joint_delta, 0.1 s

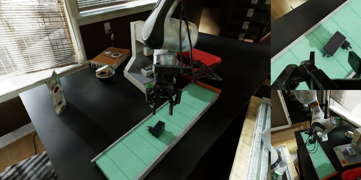R joints -9 18 11 -141 38 135 17, 383 106 106, -28 49 -83, 76 64 12, 62. Camera 191 502 535, 51 -63 -59, -80 -60 -4

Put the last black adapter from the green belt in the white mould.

R441503498470665460521501
